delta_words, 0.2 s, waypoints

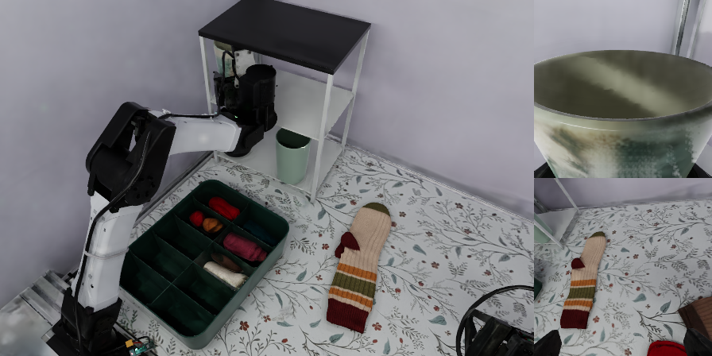R 330 549 218, 5 54 84, 93 29 -24, 95. L -73 508 798, -35 2 94, 94 -1 35, 84. Camera 755, 0 73 68, 100 0 0

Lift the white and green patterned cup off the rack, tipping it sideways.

R right 0 L down 4 away 1 tipnear 1 tipleft 1 close 1
